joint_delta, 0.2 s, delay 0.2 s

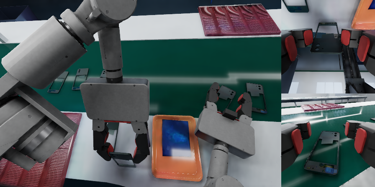R joints -68 106 19 -67 -59 94 92, 587 -220 46, 88 -40 -26, -42 -91 -1, 106. L joints -155 -98 143 -54 -76 124 -60, 275 223 109, -57 0 -82, -4 -100 3, 55. Camera 250 113 615, 48 13 -87, 9 -99 -10

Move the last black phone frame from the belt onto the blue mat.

R494535503641464454596500 L473485506553541469552489
